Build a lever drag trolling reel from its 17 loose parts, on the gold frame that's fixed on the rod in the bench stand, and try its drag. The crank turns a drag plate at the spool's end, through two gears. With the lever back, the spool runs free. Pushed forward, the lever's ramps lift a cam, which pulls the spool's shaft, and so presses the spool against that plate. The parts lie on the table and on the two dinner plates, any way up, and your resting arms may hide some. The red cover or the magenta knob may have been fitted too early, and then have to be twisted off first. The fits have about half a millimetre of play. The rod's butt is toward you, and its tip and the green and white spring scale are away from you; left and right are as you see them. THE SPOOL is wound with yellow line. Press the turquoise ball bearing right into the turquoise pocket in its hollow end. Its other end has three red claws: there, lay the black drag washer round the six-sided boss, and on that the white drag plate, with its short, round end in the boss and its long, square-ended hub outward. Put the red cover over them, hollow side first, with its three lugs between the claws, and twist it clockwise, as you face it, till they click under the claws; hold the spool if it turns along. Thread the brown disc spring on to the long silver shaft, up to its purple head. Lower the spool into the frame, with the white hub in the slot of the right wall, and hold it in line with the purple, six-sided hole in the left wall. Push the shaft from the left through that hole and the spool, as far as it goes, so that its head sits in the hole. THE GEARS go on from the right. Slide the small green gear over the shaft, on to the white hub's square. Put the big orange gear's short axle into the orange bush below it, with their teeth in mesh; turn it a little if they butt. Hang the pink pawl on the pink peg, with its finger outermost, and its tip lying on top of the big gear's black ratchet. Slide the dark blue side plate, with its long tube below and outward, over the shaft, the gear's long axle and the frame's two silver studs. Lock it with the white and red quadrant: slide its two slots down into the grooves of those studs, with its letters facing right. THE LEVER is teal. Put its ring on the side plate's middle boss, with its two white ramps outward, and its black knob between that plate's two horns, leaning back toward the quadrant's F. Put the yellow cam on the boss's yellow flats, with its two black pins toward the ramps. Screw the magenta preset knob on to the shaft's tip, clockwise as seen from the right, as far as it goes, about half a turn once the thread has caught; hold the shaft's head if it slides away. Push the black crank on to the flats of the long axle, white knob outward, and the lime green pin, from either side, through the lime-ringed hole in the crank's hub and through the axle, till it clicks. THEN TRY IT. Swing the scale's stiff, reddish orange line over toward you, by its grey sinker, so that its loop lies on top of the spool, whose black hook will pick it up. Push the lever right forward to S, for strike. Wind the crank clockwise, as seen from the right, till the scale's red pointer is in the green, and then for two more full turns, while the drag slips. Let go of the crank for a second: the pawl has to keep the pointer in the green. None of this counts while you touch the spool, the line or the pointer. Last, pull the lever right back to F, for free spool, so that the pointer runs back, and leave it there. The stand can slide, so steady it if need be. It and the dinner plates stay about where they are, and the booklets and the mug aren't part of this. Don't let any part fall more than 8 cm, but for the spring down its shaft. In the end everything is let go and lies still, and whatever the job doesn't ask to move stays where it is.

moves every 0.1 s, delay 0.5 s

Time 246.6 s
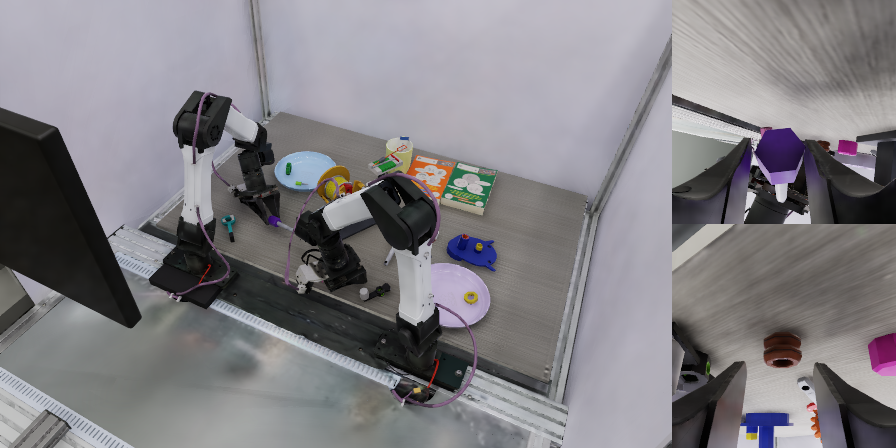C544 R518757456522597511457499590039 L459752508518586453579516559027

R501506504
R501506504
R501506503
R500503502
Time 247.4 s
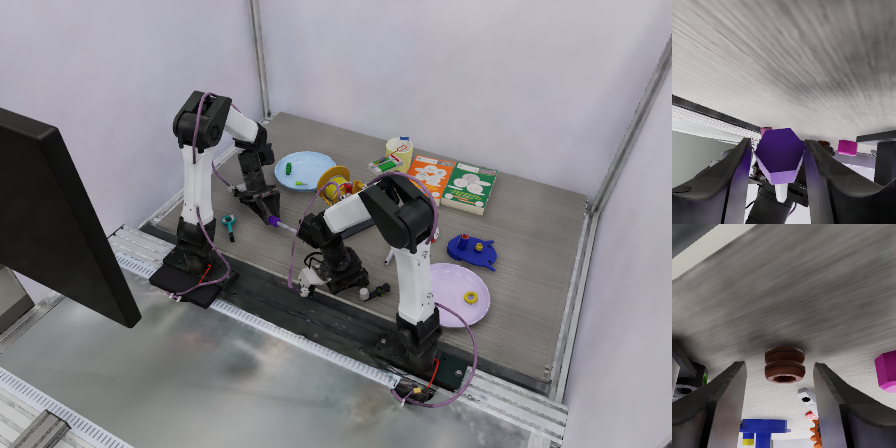C544 R519760456522597510455501589039 L459752508518586453579516559027

R500500499500501500462
R500500499500501500475
R500500499500501500480
R500500499500501500480
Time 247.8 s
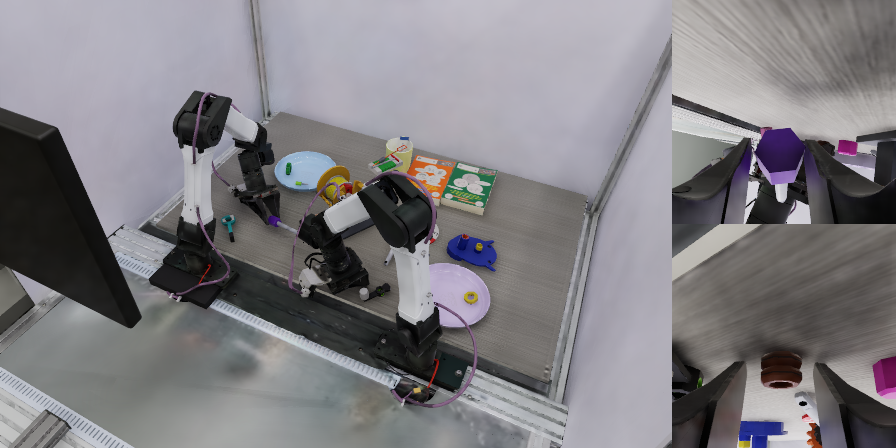C544 R519760457522597511454501589039 L459752508518586453579516559027

R500500499500501500480
hold
hold
hold
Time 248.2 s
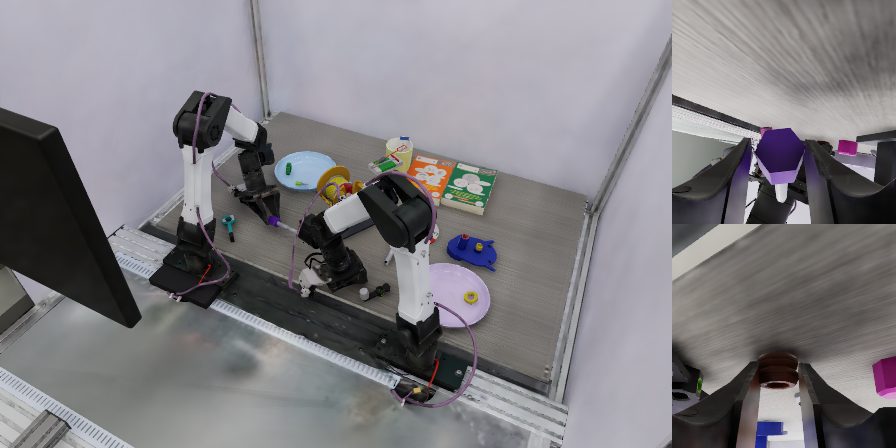C544 R519760457522597511454501589022 L459752508518586453579516559027

hold
R497487501501502502490
R495475501502502504490
R487467506507504511490
R480462510511506518490
R476465512514508522490
R475473512514508523490
R475480512514509523490
R476485511514509524490
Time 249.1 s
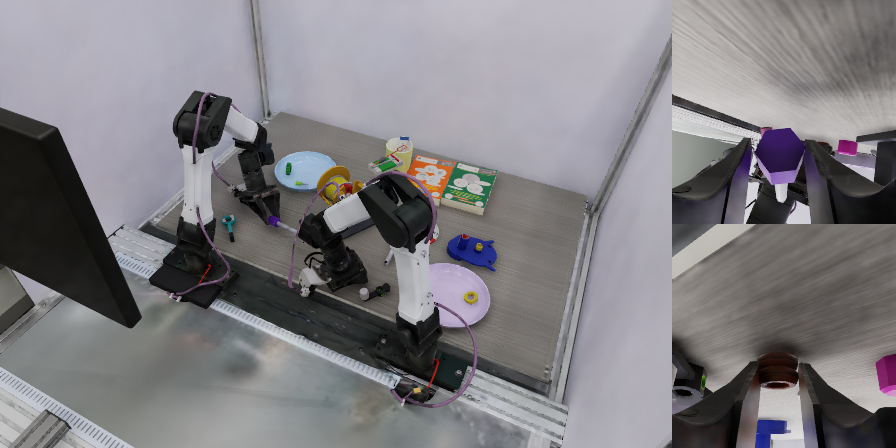C544 R518758457522597511456500590022 L459752508518586453579516559027

R476485511514509525490
R474483513515509526490
R471481515516508527490
R470480516517508527490
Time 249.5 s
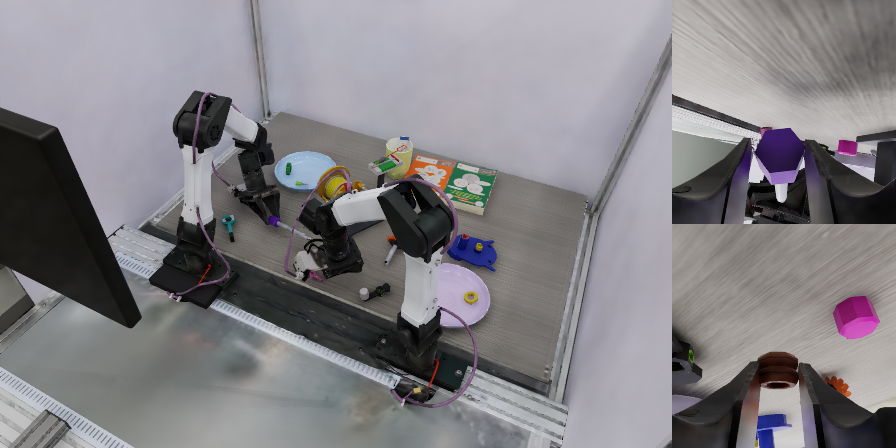C544 R512749460505597522464481591022 L459752508518586453579516559027

R471480516517509527490
R470478516517509528490
R469476517518509528490
R467474516519508529490
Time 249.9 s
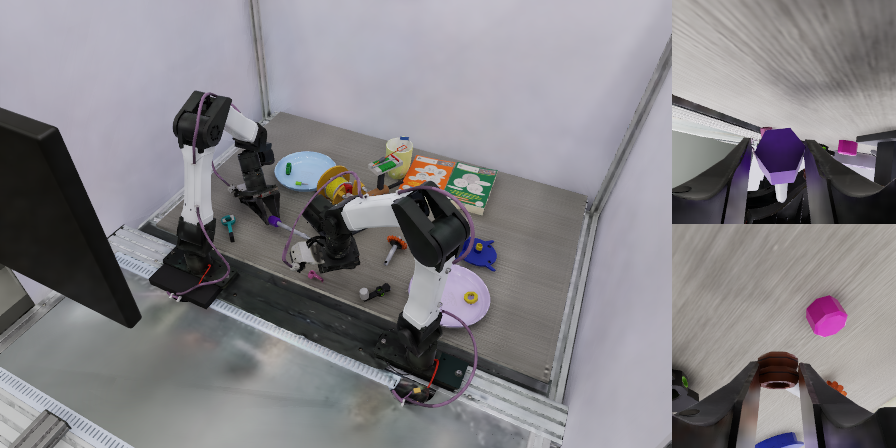C544 R508747462491594534478465591022 L459752508518586453579516559027

R466472516519507529490
R466470516519508530490
R467467518520508530490
R468465518521509530490
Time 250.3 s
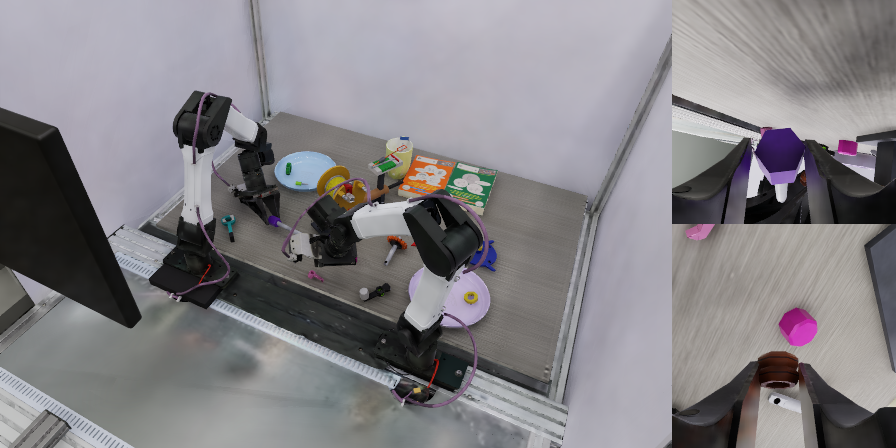C544 R503745465478586546494451587022 L459752508518586453579516559027

R471468516520508528490
R473470514519508526490
R475472515516506522490
R477474516513505518490
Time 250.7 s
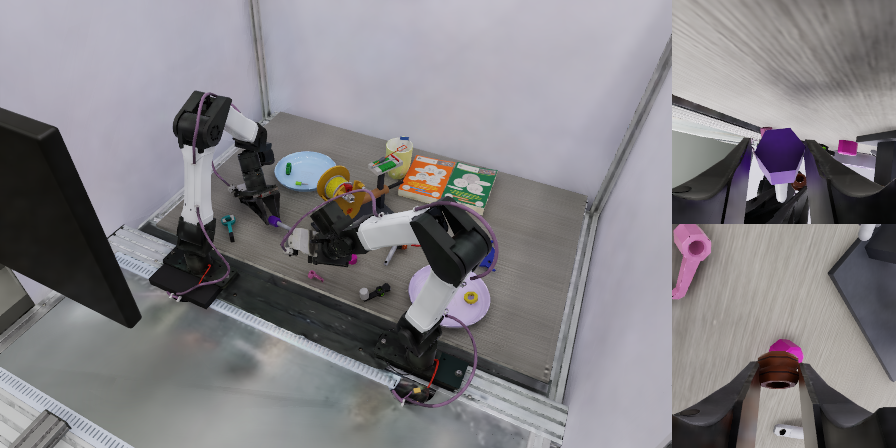C544 R497742467465574558511442581021 L459752508518586453579516559027

R479478517511504515490
R481483515509503512490
R482483513509503511490
R482483512508502510490
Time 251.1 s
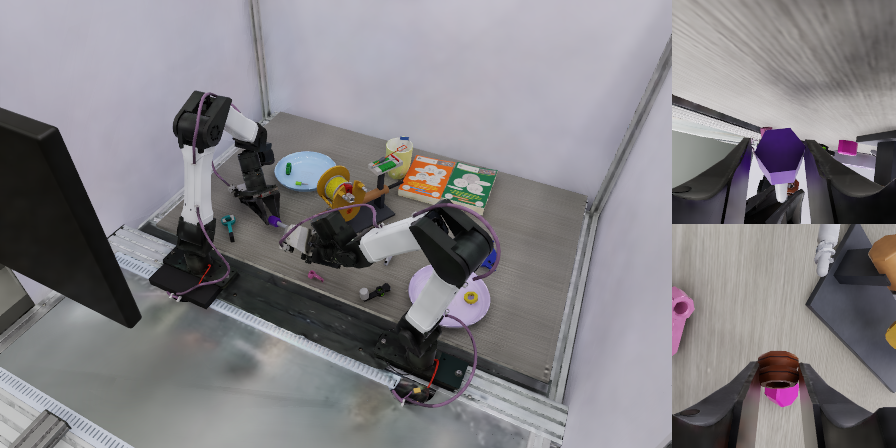C544 R491740470458560568526436572021 L459752508518586453579516559027

R483482512508502510490
R485481510508501509490
R486479509508501509490
R487478508508501508490
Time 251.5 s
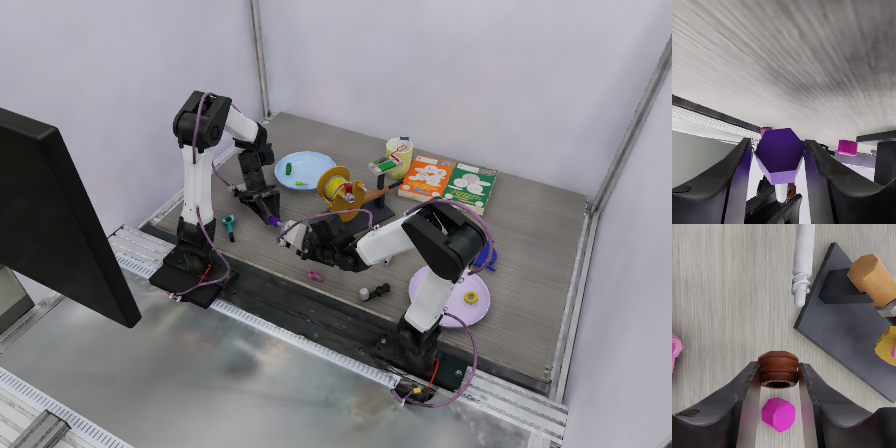C544 R488739473456555571532435569021 L459752508518586453579516559027

R488479507507501508490
R489480506506501507490
R489481507506501507490
R490482506506500506490
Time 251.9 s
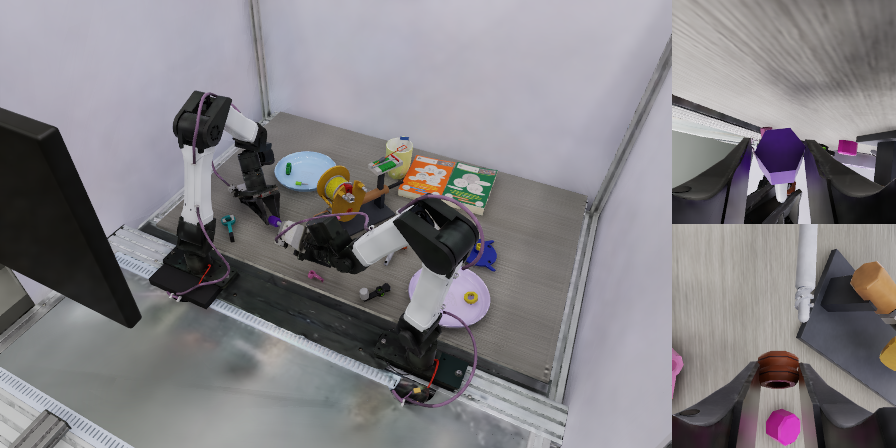C544 R487740474456553573534435568021 L459752508518586453579516559027

R492484506505500506490
R494487505504500504490
R496491504502500503490
R498494502
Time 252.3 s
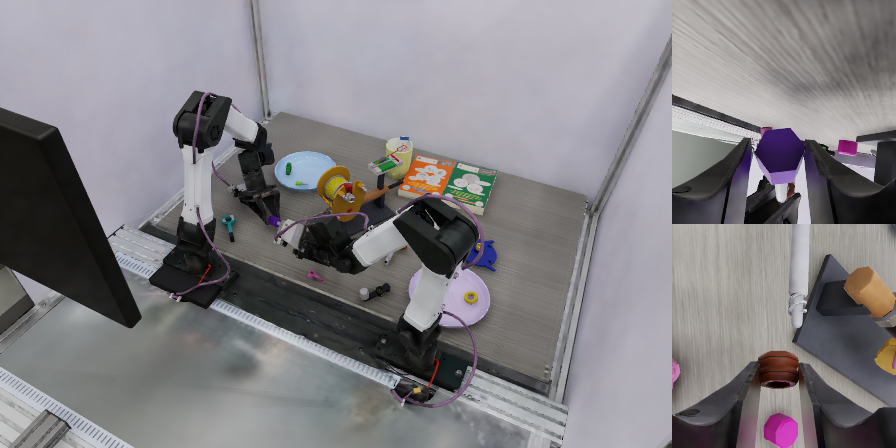C544 R486739474455551574536435567021 L459752508518586453579516559027

R499497501
hold
hold
hold
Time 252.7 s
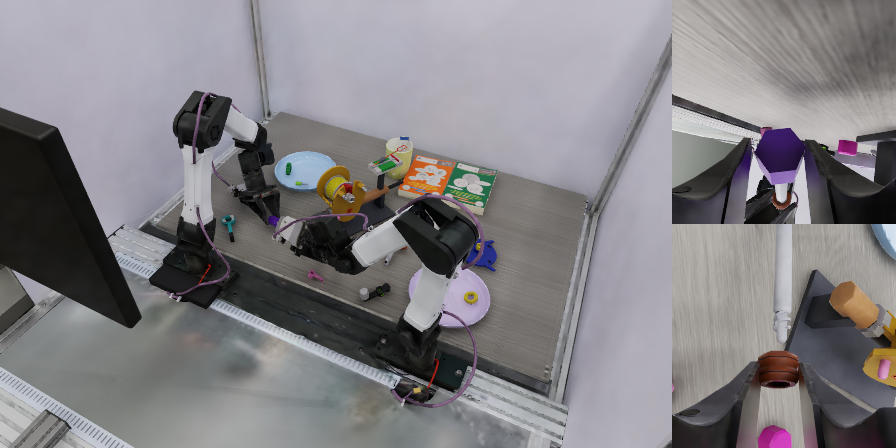C544 R484735476453546576539434564021 L459752508518586453579516559027

R501502499
R501504499500500500490
R500504500
R500505501
R500506501
R500507501
R500508501
R500508501
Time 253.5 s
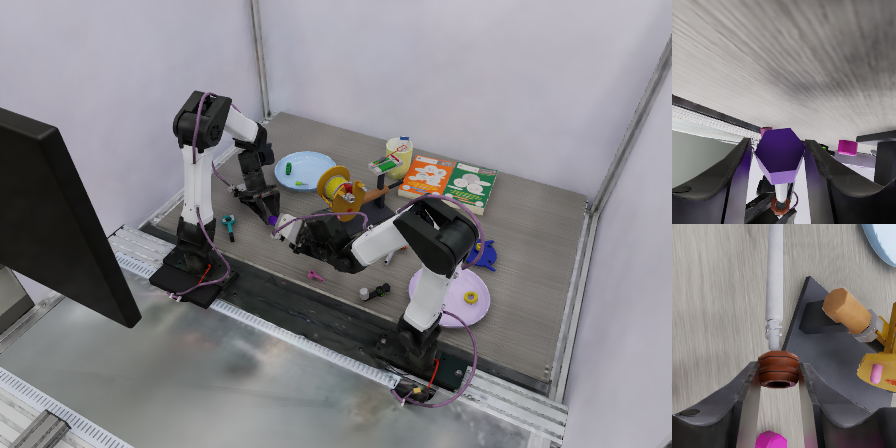C544 R483734476453544576540433563021 L459752508518586453579516559027

R499508502
R499507502
R498506503
R498505503
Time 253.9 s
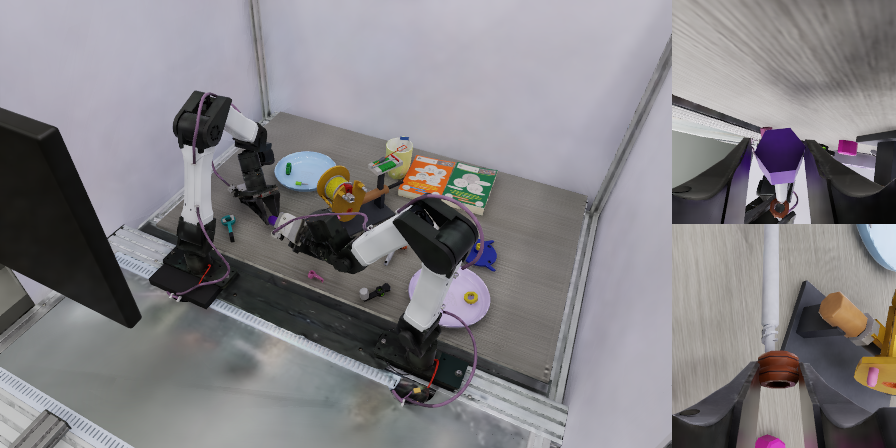C544 R483734477453544577540433563021 L459752508518586453579516559027

R498505503
R498505503
R499505503
R499504503
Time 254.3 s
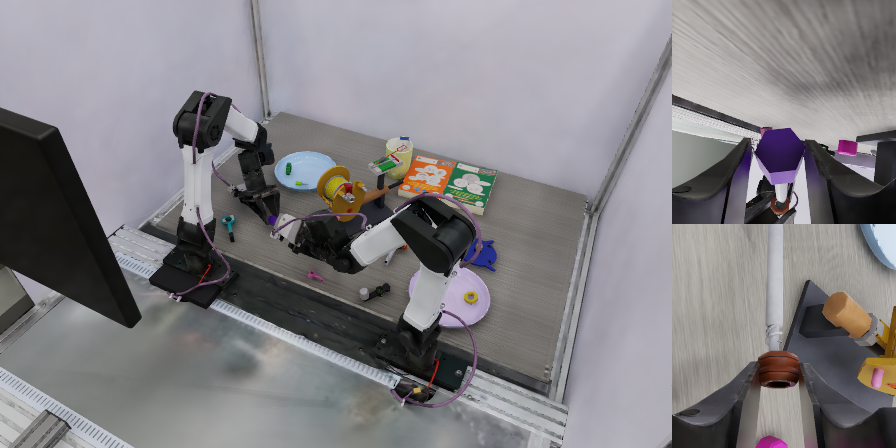C544 R483735477453544576540433563021 L459752508518586453579516559027

R499504502
R499503502
R499503502
R499503502
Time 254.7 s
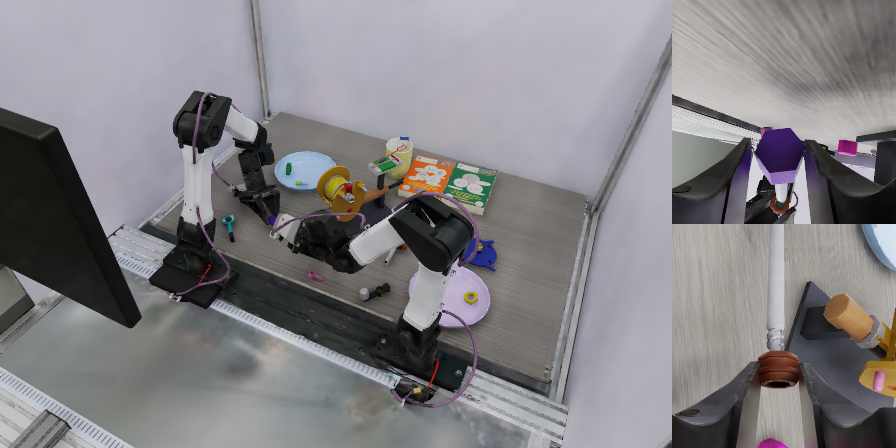C544 R482735477453545576540434563021 L459752508518586453579516559027

R500502501
hold
hold
hold
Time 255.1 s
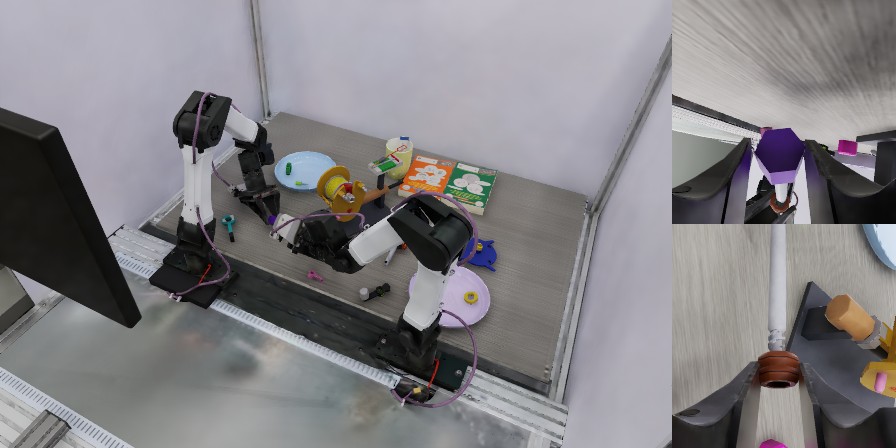C544 R482735478453545576540434563021 L459752508518586453579516559027

R501501501
R501502501
R500502501
R499502501
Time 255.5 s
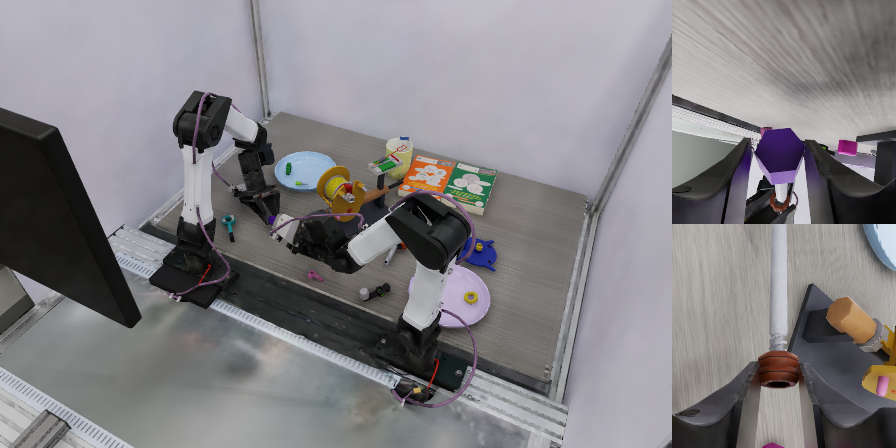C544 R481736478453544576540434563021 L459752508518586453579516559027

R499502502
R499501502
R499500502
R499500502
R498500502
R498500502
R499501502
R499500502
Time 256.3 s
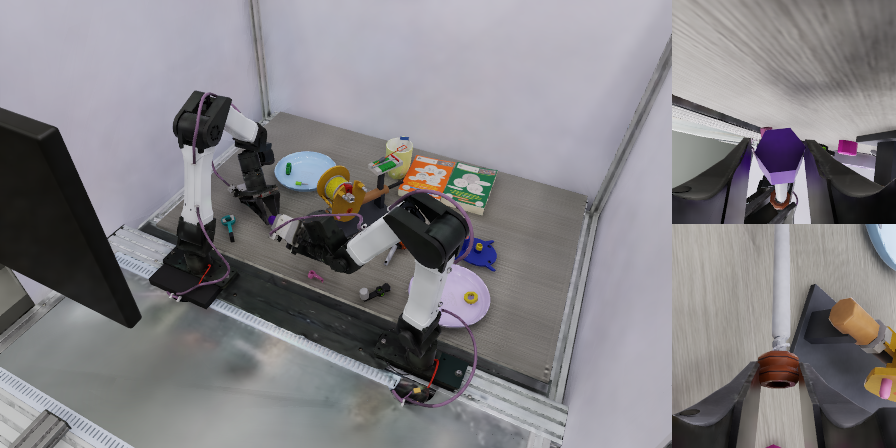C544 R481736478453545576539434564021 L459752508518586453579516559027

R499501501
R498501501
R498500501
R498500501
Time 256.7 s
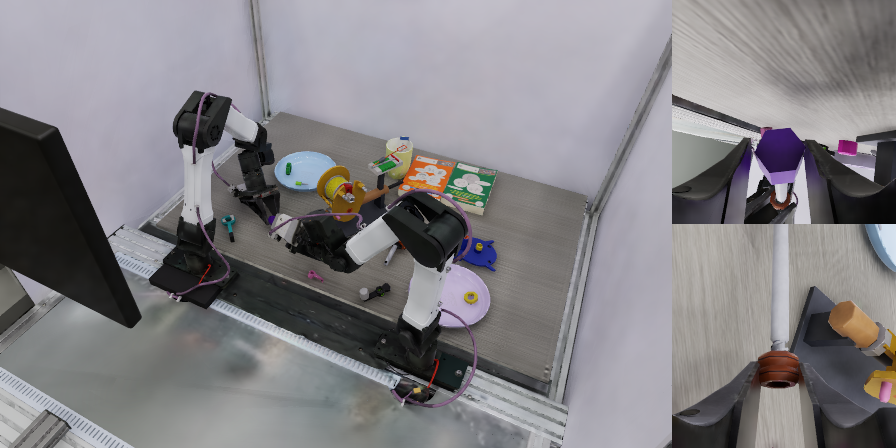C544 R481736479453545576540434564021 L459752508518586453579516559027

R498500501
R498500501
R498500501
hold
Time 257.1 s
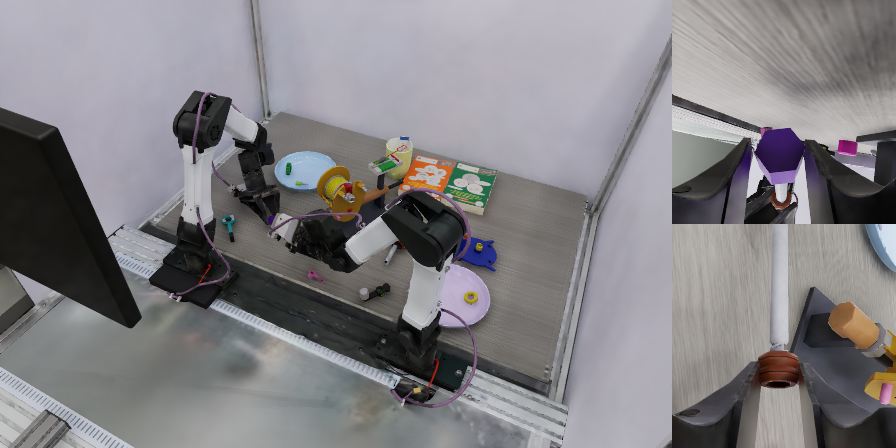C544 R481737479453545576540434564021 L459752508518586453579516559027

hold
hold
R498500502
R497500503
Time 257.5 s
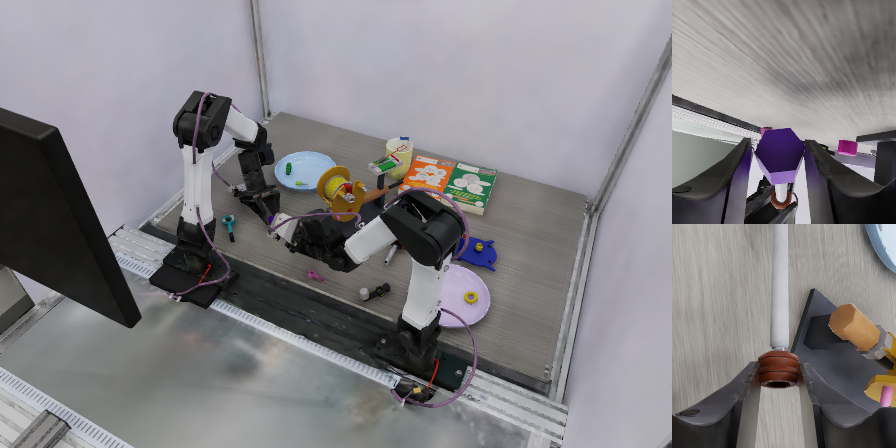C544 R480737479453545576540434564021 L459752508518586453579516559027

R496500504
R496500505
R495501505
R495501506
R495500505
R495500505
